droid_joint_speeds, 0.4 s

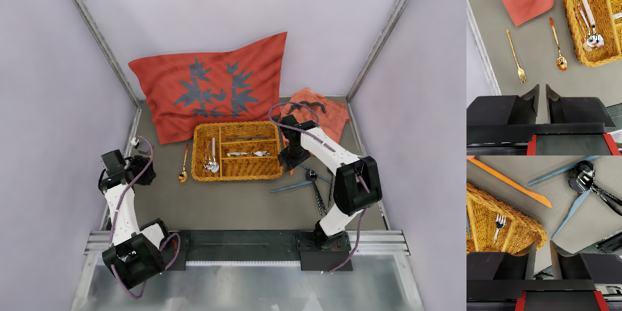R joints 22 95 72 -63 7 77, 278 -183 102, 11 -8 -99, -82 -57 -4, 29. L joints 27 54 41 -41 29 33, 236 355 137, 68 -19 -71, -26 -97 1, 15. Camera -165 -2 963, 50 4 -86, 0 -100 -4

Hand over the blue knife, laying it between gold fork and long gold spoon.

[-0.38, -0.12, -0.25, 0.05, -0.13, -0.07, 0.66, 0.00, 0.00, 0.00, 0.00, 0.00, 0.00, 0.83]
